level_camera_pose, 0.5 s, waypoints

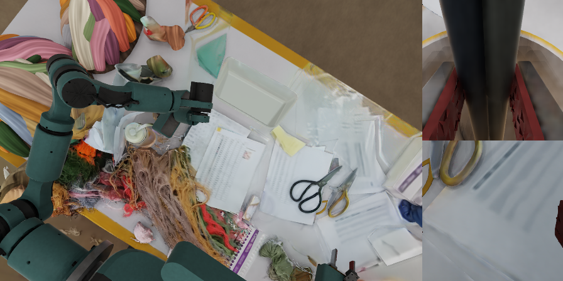R 432 843 -300, 44 64 63, 83 -2 -56, 57. L -177 853 198, -53 81 26, 51 5 86, 18. Camera 972, 0 99 11, 100 0 0
R608711175544564563583498444057 L456713300447581526551505586018

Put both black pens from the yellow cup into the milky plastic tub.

R608711175544564563583498444055 L452682302447581526551506586013
